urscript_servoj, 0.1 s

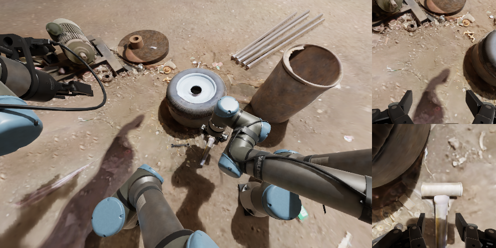R joints -37 -79 -139 -52 91 83, 302 -120 79, 0 0 -100, -51 -86 0, 53. L joints -45 -53 -111 -85 72 40, 371 365 416, 48 0 -88, 2 -100 1, 88. Camera 63 28 772, 44 -2 -90, -7 -100 -1
servoj([-0.6507, -1.3769, -2.4207, -0.9049, 1.5962, 1.4557]) # right
rq_move(102) # right
servoj([-0.7915, -0.9201, -1.9426, -1.4805, 1.2543, 0.6905]) # left
rq_move(0) # left

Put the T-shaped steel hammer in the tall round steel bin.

servoj([-0.5775, -1.3740, -2.4875, -0.8388, 1.5958, 1.5289]) # right
